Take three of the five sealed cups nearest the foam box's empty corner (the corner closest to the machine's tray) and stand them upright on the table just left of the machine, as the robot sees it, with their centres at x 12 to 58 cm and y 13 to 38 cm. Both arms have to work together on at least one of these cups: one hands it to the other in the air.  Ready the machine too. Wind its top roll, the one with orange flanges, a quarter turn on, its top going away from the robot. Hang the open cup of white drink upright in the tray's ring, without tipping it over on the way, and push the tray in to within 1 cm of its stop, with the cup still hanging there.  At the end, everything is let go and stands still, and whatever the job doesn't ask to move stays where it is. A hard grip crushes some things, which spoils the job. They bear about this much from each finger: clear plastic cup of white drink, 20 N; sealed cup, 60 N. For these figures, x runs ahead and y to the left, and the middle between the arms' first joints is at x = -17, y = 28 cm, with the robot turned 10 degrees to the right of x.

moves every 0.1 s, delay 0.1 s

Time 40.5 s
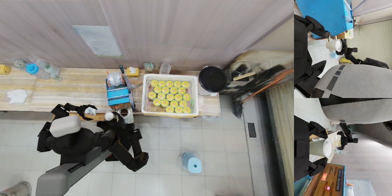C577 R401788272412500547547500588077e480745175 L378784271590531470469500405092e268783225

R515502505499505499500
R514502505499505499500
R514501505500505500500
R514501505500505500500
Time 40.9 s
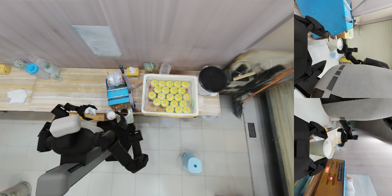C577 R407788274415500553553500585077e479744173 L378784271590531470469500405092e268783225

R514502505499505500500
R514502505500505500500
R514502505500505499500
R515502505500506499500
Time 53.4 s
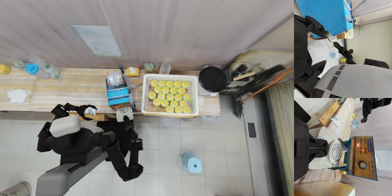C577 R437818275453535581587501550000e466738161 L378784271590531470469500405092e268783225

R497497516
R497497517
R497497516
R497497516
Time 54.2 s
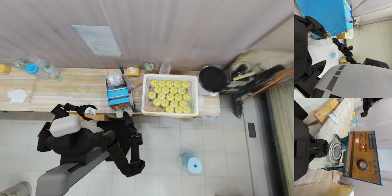C577 R435818286453535581587500550000e470744166 L378784271590531470469500405092e268783225

R496497516
R496497516
R496497516
R496497515
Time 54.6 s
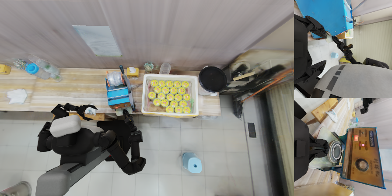C577 R434818291453535581587500550000e472747168 L378784271590531470469500405092e268783225

R496497515
R496497516
R496497515
R496497515
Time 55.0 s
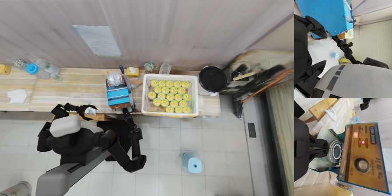C577 R434818296453535581587500550000e474749171 L378784271590531470469500405092e268783225

R496497516
R496497516
R496497516
R496497516
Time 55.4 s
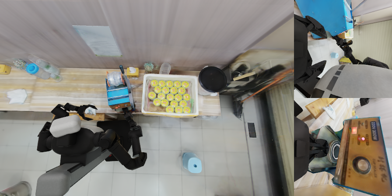C577 R433818301453535581587500550000e476753174 L378784271590531470469500405092e268783225

R497497515
R497497513
R497498512
R497498511
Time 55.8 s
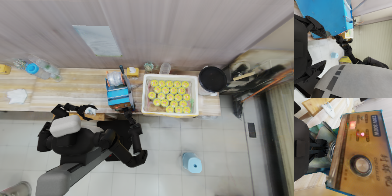C577 R432818307453534581587500550000e477756178 L378784271590531470469500405092e268783225

R498498509
R500500500
R500500500500500500500
R499500499
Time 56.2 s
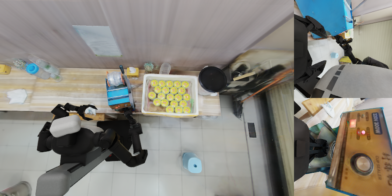C577 R432819307453535581587501550000e477756178 L378784271590531470469500405092e268783225

R499499498
R500500498
hold
hold
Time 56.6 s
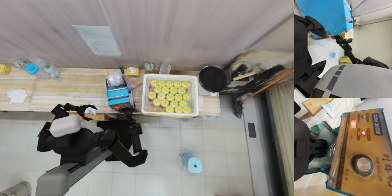C577 R432819306453535581587501550000e477756178 L378784271590531470469500405092e268783225

R499495496
R499492492501500500500
R500492489
R501496488
R502497487
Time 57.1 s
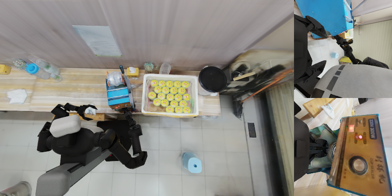C577 R432817304453534581587500550000e476754176 L378784271590531470469500405092e268783225

R502498487
R502498487
R502498487
R502498487
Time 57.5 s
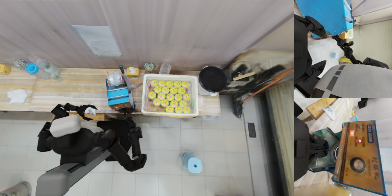C577 R433816298453534581587500550000e475750172 L378784271590531470469500405092e268783225

R502498487
R502498487
R502498487
R502498487500500500540
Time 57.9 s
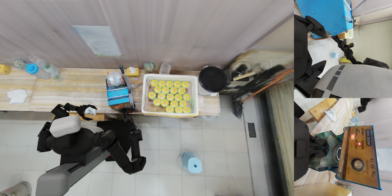C577 R434815293453534581587500550000e473746168 L378784271590531470469500405092e268783225

R502498486500500500540
R503499486500500500540
R503500487500500500540
R503499487500500500540
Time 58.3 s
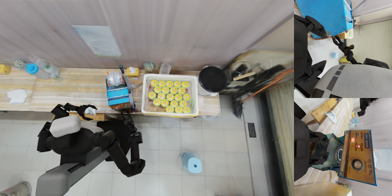C577 R435815288453534582587500550042e471743166 L378784271590531470469500405092e268783225

R503498487500500500540
R502499492500500500530
R502497493500500500518
R502493491500500500508
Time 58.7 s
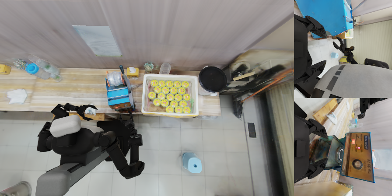C577 R435814283453534582587500550087e469739163 L378784271590531470469500405092e268783225

R502490491
R501488493
R500487495
R500487495
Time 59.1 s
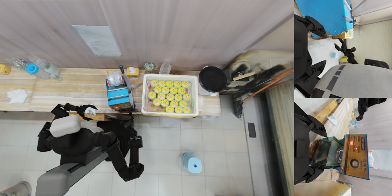C577 R436811280453534581587500550092e468735161 L378784271590531470469500405092e268783225

R501486495
R501487494
R500492497
R500496499
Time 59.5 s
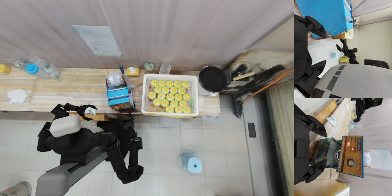C577 R436806278453534581587500550092e467730160 L378784271590531470469500405092e268783225

R500498501
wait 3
R503499502501499499500e501502501
R513499507503498496500e504507503
R529498516507496491500e509514508
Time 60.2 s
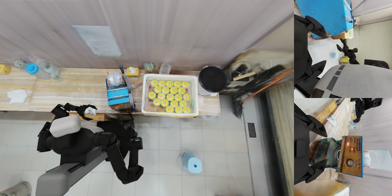C577 R437805278453534581586500550092e467730160 L378784271590531470469500405092e268783225

R545495525510494486500e513521513
R561488534512494482500e516526517
R576476541515495479500e518528521
R589461546517496476500e520530526
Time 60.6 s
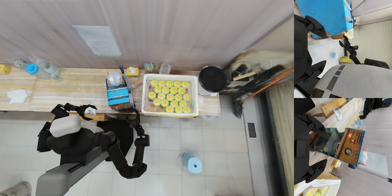C577 R453804286452533582581480556092e471737164 L378784271590531470469500405092e268783225

R599444547519498474500e521529531
R605425543521502474500e521527534
R608410533522505475500e520523535
R605398518522508476500e519519536
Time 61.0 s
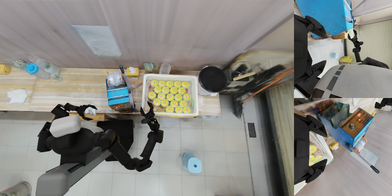C577 R490783303459527587564441549092e479748175 L378784271590531470469500405092e268783225

R599392503522511479500e517515535
R590393486522512482500e515511533
R579401472522513485500e514508531
R568414462520513489500e511505527
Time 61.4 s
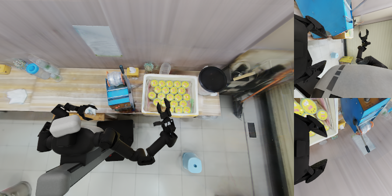C577 R528743305476511596546414521092e487754189 L378784271590531470469500405092e268783225

R555430458518512492500e509503523
R542445461515510495500e507501519
R529463468511507497500e505501514
R517478480507504498500e504500509
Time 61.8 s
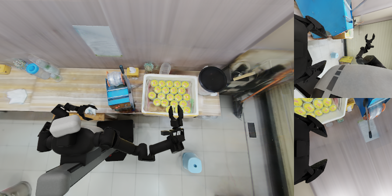C577 R552713288492488599535407491092e491755199 L378784271590531470469500405092e268783225

R508491492504502499500e502500504
R502497498
hold
hold
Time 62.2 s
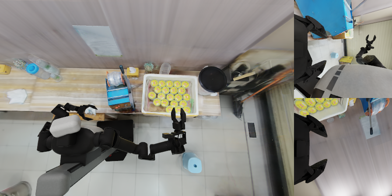C577 R555709285495483598533407485092e491755201 L378784271590531470469500405092e268783225

hold
R499503503499499501500e500500501
R498509511497498502500e501501503
R495517521495497503500e501502507
R491526532493495504500e502504511
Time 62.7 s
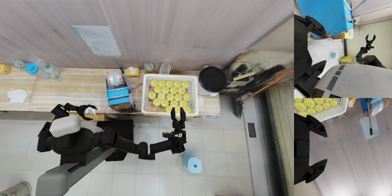C577 R554712287494485599535407488092e492755202 L378784271590531470469500405092e268783225

R486533541491493504500e502504515
R482540549488492505500e503504519
R477546553486491506500e503505521
R469549557485490505500e502505523
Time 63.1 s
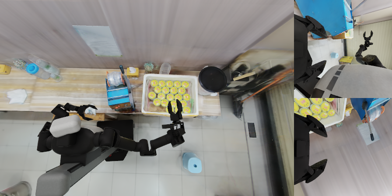C577 R550724301487496599541409502092e492756207 L378784271590531470469500405092e268783225

R462552559483489504500e503504525
R457555558481488503500e503502527
R453556555480487502500e503501529
R450557550480487500500e502499529
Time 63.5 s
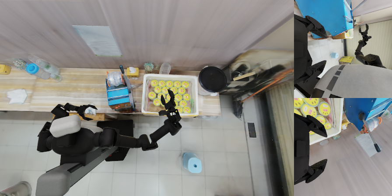C577 R534748327470522593544417534092e494758218 L378784271590531470469500405092e268783225

R449557544479488498500e501498528
R450557537477489497500e501497528
R452554530477489495500e501495528
R457551522478490492500e501492527
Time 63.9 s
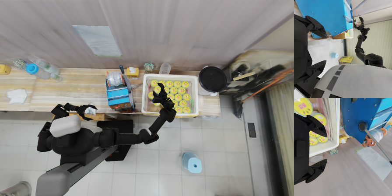C577 R517769342459547578536430561092e494757228 L378784271590531470469500405092e268783225

R463550515478491491500e501491525
R470547507478492490500e501490524
R479543501479494488500e500489522
R487538496480495487500e501488519
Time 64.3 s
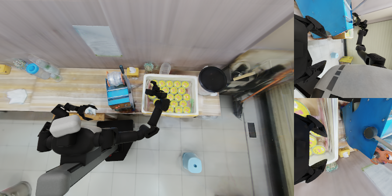C577 R503790348458573553520450584092e495754238 L378784271590531470469500405092e268783225

R494534492481496487500e501487518
R502530489482497486500e501488516
R507525487484498486500e501488513
R511520485485499487500e501489510
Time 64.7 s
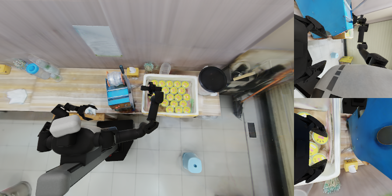C577 R501806344473593526508475597092e495749245 L378784271590531470469500405092e268783225

R514516484487500487500e501489508
R516512485489501488500e501490506
R516509485490501490500e501492505
R515506487491502491500e501493505
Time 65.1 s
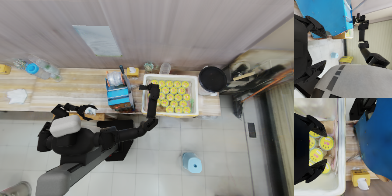C577 R507812337490599509506492599092e495745248 L378784271590531470469500405092e268783225

R513504489493502493500e501494503
R509502492496501495500e501495502
R506501495498500497500e501497500
R503501498e500499501
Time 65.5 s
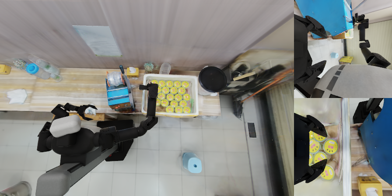C577 R511814334498600501508499600092e496743249 L378784271590531470469500405092e268783225

hold
hold
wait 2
R497505499
R494509499
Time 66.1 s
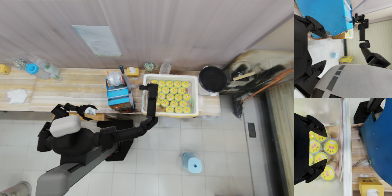C577 R512814333500600501507499600092e496742249 L378784271590531470469500405092e268783225

R493512497
R492513497
R492513497
R492513497
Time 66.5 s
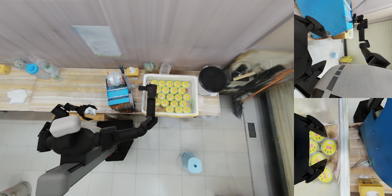C577 R510818333500600501507499600092e496743248 L378784271590531470469500405092e268783225

R493513497
R493514498
R495514498
R498514499e499500502
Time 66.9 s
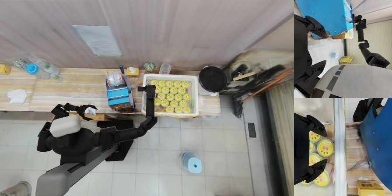C577 R507823332500600501507499600092e495745248 L378784271590531470469500405092e268783225

R500513499e499500503 L501497504500499500500
R501511499 L501493509500498500500
R500511500 L502490512500497500500
R499513499 L503490512501497500500
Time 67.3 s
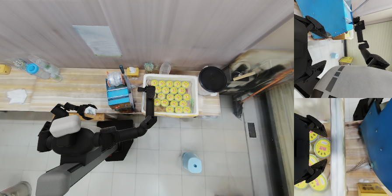C577 R507827332500600500507500600092e495745248 L378783273591531471470499405092e268783226

R500513499 L503490512501497499500
R500513499 L503490512500497499500
R504509499 L502491512
R507505499 L502491512500497500500
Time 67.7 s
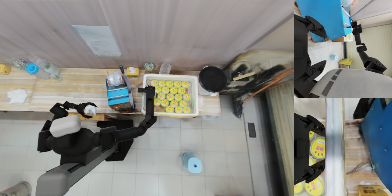C577 R507833332500600500507500600092e494748249 L379780278592531475474499403092e270784230

R511502499 L502491512501497500500
R510502499 L503490512501497500500
R510501500 L503490512
R510501500 L503489512500498499500
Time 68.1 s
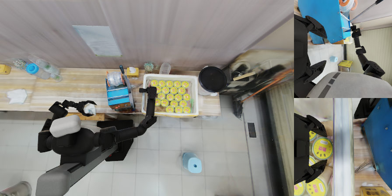C577 R511834331500600500507500600092e494748250 L380777282592532479478500402092e272784234

R506501500 L502490512500497499500
R502501500 L502491512500497500500
R499500501500500500476 L502491512500497500500
R499500500500500500476 L503490512501497499500
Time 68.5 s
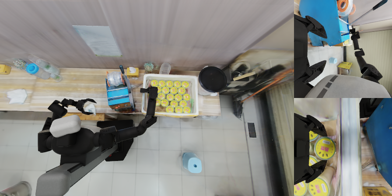C577 R513834331500600500507500600091e493748251 L380773287593532482481499402092e273784238

R500500500500500500479 L503490512
R500500500500500500483 L502491512500497500500
R500495500500500500483 L502491512500497500500
R500490500500500500483 L503490511500498500500
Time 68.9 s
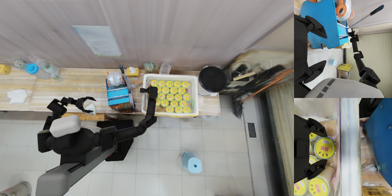C577 R513834331500600500507500600085e493748251 L381770291594532486485500401092e275784241

R501486500 L503490512500497499500
R501484501 L503490512
R501483501 L502491512500498500500
R501483501 L502490512500497500500
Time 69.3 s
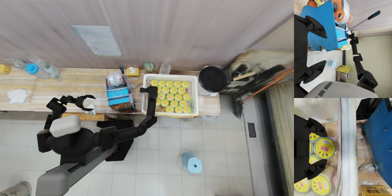C577 R512829331500600500507500600085e494746250 L382767296594531489489500401092e277783245

R501483502 L503490511
R501483502 L503490511500498499500
R500482502 L503490511
R501481503 L503489510500498500500
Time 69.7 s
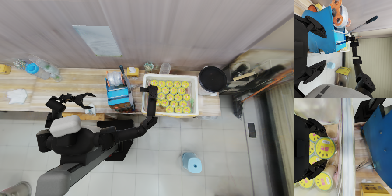C577 R512824331500600499507501600085e495744249 L383763300595531492492499400092e279782250

R501482503 L502489510
R501482502 L502489509
R501482502 L502489510500499500500
R501482503 L503489509
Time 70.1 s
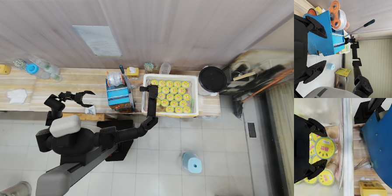C577 R513818331500600499507501600085e496741248 L383759304595531494494499400092e281781255

R500482503 L503488508
R501481503 L503489508
R501481502 L503489508500500499500
R501482502 L503489508
